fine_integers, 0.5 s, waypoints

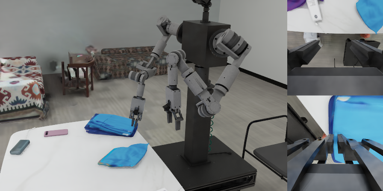R 409 -89 52, 15 -9 -98, 86 -48 18, 9. L 385 485 298, -5 2 -100, 1 -100 -2, 74. Camera 982 1677 946, -32 -88 -34, -94 34 0
40910,-8904,5150,25747,15036,1282,913,38546,48458,29752,-31177,-154,726,7420

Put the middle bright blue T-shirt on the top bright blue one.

42344,-9867,9897,25167,14716,1807,0,38390,48353,29588,-31177,-146,751,7420
